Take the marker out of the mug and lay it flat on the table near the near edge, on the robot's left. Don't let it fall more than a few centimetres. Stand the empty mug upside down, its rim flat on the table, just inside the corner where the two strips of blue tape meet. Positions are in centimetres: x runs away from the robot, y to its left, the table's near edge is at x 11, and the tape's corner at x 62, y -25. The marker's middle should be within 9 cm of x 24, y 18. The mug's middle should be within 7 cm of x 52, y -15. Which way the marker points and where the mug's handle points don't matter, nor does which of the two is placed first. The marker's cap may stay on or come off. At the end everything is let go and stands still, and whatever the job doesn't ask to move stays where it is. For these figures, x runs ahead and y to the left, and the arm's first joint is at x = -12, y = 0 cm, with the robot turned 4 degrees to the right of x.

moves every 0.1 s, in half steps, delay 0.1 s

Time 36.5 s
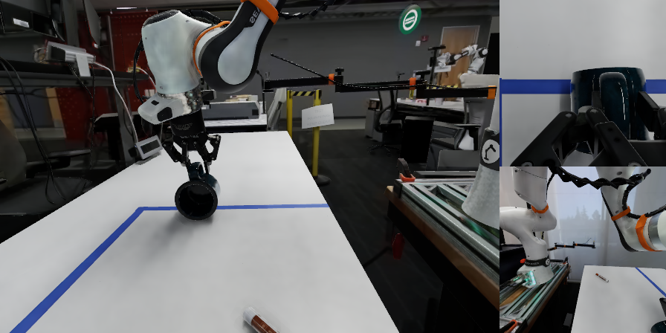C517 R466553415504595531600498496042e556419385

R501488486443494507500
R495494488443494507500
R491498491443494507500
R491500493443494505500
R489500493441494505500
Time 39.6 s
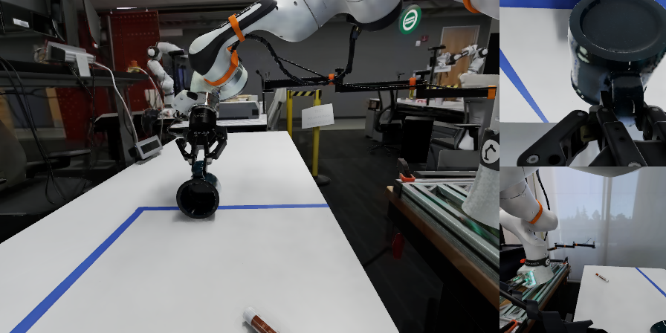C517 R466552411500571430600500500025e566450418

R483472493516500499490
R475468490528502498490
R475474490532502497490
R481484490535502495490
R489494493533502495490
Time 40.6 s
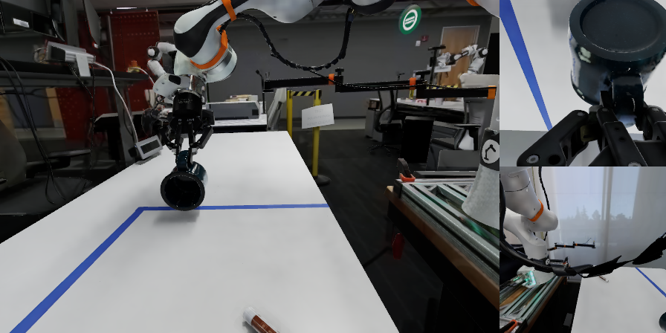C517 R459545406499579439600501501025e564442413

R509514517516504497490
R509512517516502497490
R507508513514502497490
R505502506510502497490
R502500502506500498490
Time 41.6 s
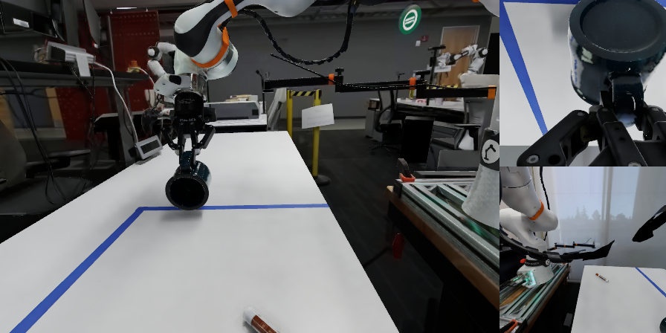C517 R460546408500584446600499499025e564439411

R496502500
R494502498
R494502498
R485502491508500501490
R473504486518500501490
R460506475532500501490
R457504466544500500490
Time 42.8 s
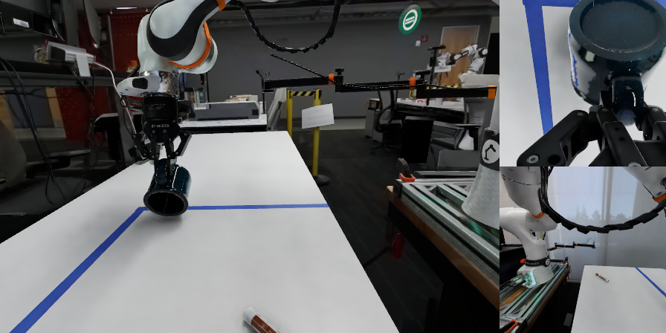C517 R448550400499597474600501500025e555433400

R502514474556502499490
R506518472556502499490
R510518471556502499490
R510520471556502501490
R512522471556502501490
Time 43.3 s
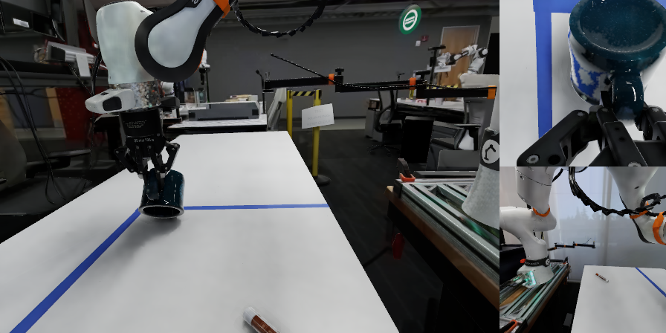C517 R445554392501600510600499500025e547428384

R512526473556502501490
R514530477556502501490
R516534481556502499490
R515540485556502497490
R511544489554504496490
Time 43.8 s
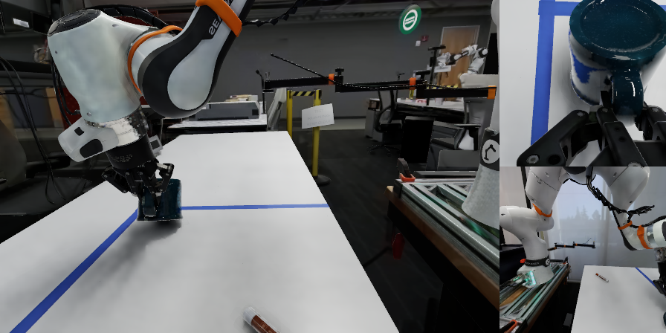C517 R445560383499589545600501501025e539429366

R504548494552504498490
R500548500546504498490
R498548506540504497490
R497544510532504497490
R497542514528502498490
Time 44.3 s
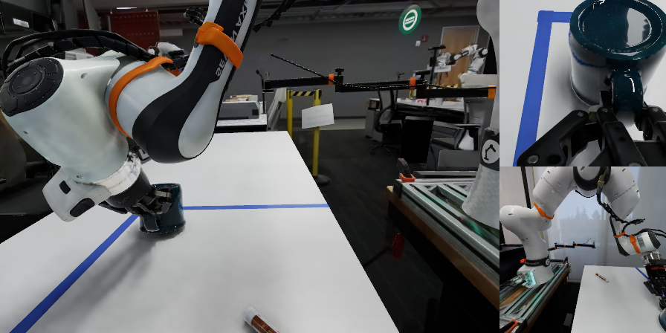C517 R447565379499575566600501500025e533435354

R499536516520502498490
R501530518514502497490
R503524518508502497519
R505520518506502497519
R505520516506502497519
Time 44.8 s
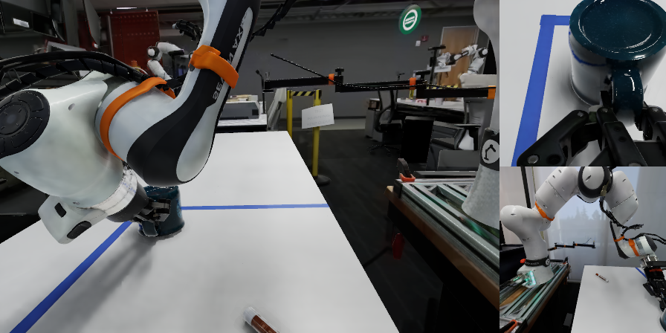C517 R446567379499568573600501500029e531440350

R509522513506502497511
R509524509504502496500
R508520505
R504512502
hold
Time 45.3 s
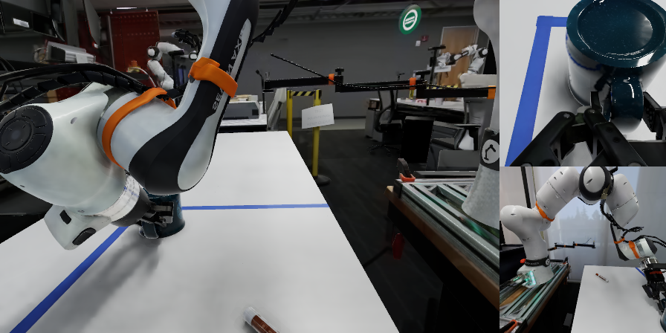C517 R446570380500567575600500500044e530443350

hold
R500494498
R500496498
R501486486500500500526
R502478474500500500526
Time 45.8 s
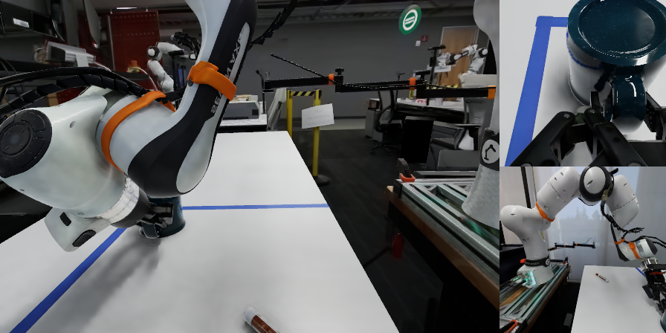C517 R446570381501566575600500499046e530443350

R503458458500500500523
R505440444498500500513
R505418438498500500520
R509402437496502500517
R517404443496502498514
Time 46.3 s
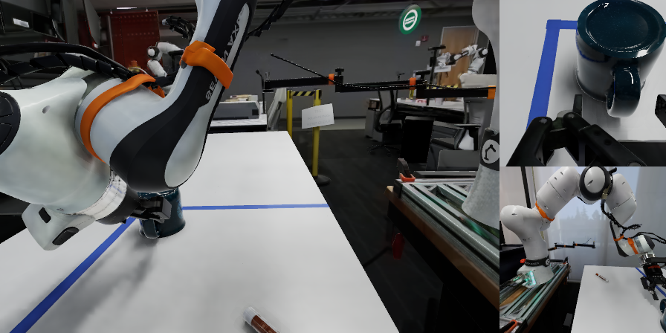C517 R444564375499565576600501500074e530441347

R522412452494502496500
R527442468495500494500
R527468484495500492500
R527486494495498492500
R526496498495498492500
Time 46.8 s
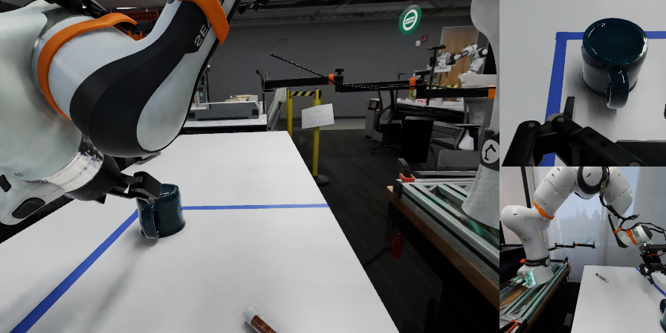C517 R443550366498564577600504499088e534434344

R524496498493498491500
R522494498493498491500
R516492497495500494500
R510492499
R504496500
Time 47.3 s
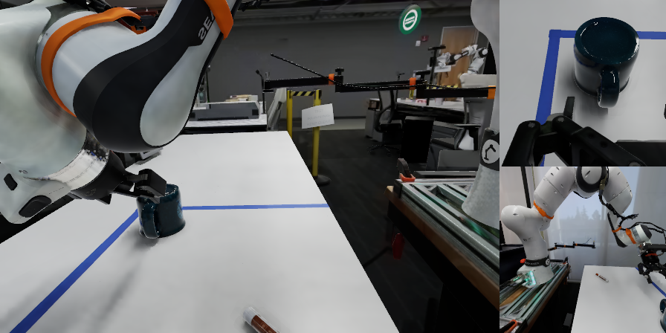C517 R446550366501565576600500499088e535433344

hold
R500506500
R498508498
R496508498
R494506498
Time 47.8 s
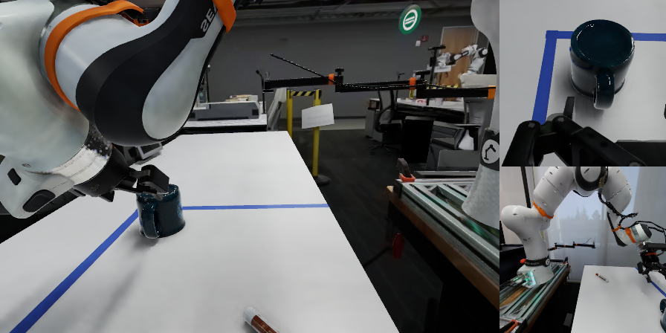C517 R447549367502566575600499499088e536432345

R494504498
R494504500
R496502500
R496502500
R496502500
R496502500
R496502500
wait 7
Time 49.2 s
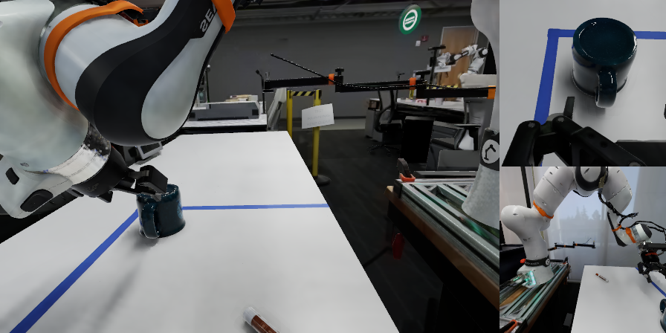C517 R446550366501566575600500499088e535432345

hold
hold
hold
hold
hold
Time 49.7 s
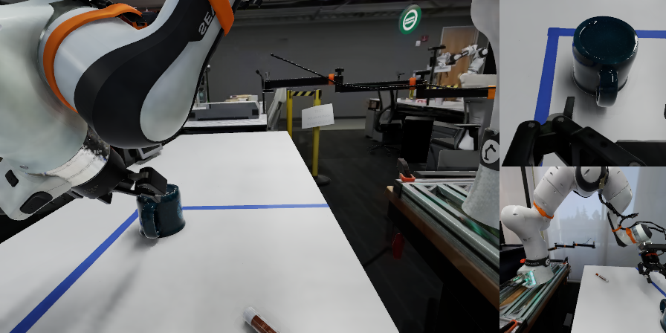C517 R446550366501566575600500499088e535432345

hold
hold
hold
hold
hold
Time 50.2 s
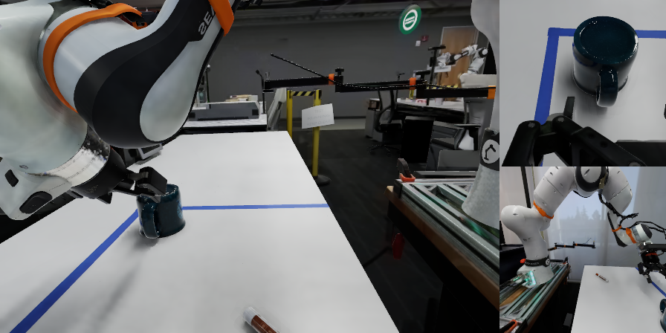C517 R446550366501566575600500499088e535432345

hold
hold
hold
hold
hold
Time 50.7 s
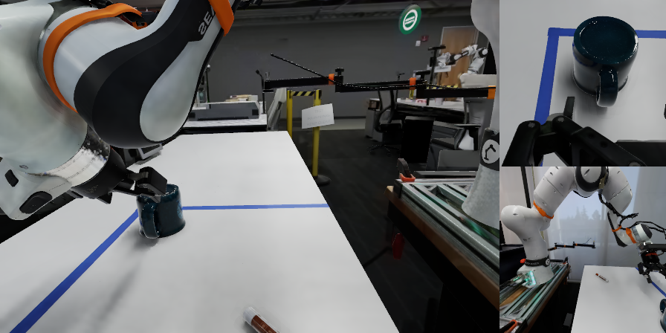C517 R446550366501566575600500499088e535432345

done
